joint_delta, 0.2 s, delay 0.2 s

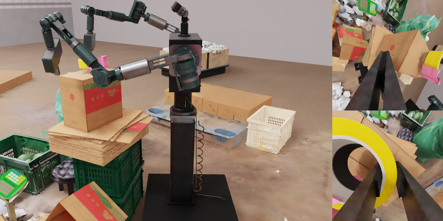R joints 25 88 -10 -44 110 96 37, 607 -152 1116, 12 1 -99, 9 -100 0, 18. L joints -165 -88 -78 62 132 116 -34, 681 181 1115, 11 -51 -85, 0 -86 51, 0. Torso joints 18. Base. Camera 110 1642 1452, 2 -94 -34, -100 -2 0

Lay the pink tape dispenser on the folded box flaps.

R477516497512490483499482 B500500502
